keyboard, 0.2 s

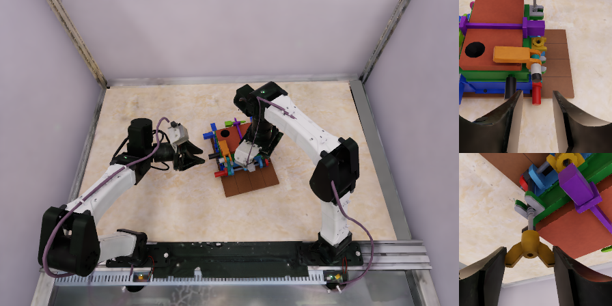R 91 776 480, 2 100 -2, -86 3 50, 49. L -115 766 428, 94 25 22, 25 -6 -97, 32. Camera 945, -3 87 49, 100 3 0

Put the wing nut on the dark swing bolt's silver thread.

R> f2 x42
